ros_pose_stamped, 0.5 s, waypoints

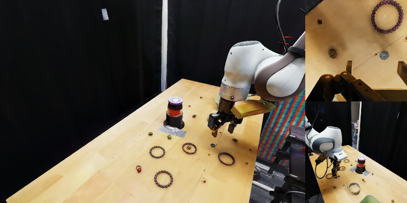R 444 110 59, 0 1 -100, 56 83 1, 75. Camera 357 658 484, 55 -67 -50, -78 -63 -1
pose: {position: {x: 0.4436, y: 0.1104, z: 0.0590}, orientation: {x: -0.292, y: -0.957, z: -0.005, w: 0.004}}
gripper: {position: 0.0749}

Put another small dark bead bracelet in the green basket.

pose: {position: {x: 0.4019, y: 0.1648, z: 0.0429}, orientation: {x: -0.298, y: -0.955, z: 0.001, w: -0.002}}
gripper: {position: 0.0746}
